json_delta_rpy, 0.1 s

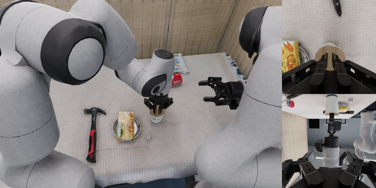R 371 -262 209, 0 100 0, -100 0 0, 80. L 365 -76 84, 0 0 -100, 0 -100 0, 12. Camera -184 25 835, 66 -3 -75, -3 -100 1

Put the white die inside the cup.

{"left": {"position": {"x": -10.4, "y": 4.7, "z": 7.5}, "rotation": {"roll": 0.0, "pitch": -0.1, "yaw": -1.4}, "grip": 0.42}}
